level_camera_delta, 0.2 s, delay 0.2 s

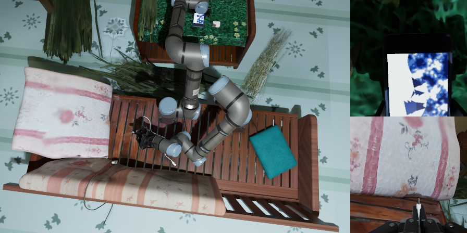R -244 1494 293, -80 44 41, 23 -42 88, 6. L 169 1551 1137, -2 100 1, 99 2 -12, 79. Camera 1750, 0 97 25, 100 0 0

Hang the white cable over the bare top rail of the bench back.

R500500500500500500494 L500507500500500500460
